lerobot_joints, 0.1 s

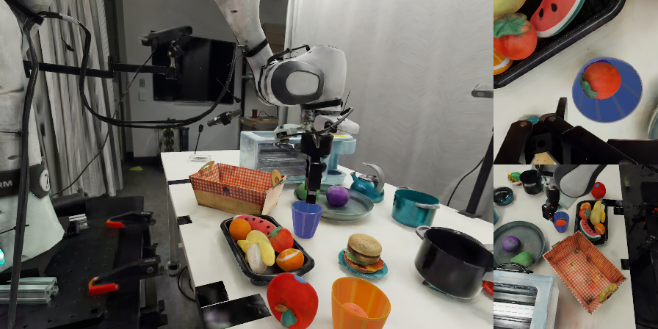R joints 14 30 -14 -117 13 146 24, 591 2 107, -1 1 -100, 53 85 0, 88. Camera 216 -486 349, 36 89 -27, 93 -36 5
{"j1.pos": 14.5, "j2.pos": 29.6, "j3.pos": -14.2, "j4.pos": -117.4, "j5.pos": 12.8, "j6.pos": 145.9, "j7.pos": 23.5, "grip.pos": 100}

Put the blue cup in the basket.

{"j1.pos": 14.2, "j2.pos": 31.3, "j3.pos": -13.6, "j4.pos": -117.6, "j5.pos": 13.6, "j6.pos": 147.8, "j7.pos": 23.1, "grip.pos": 100}
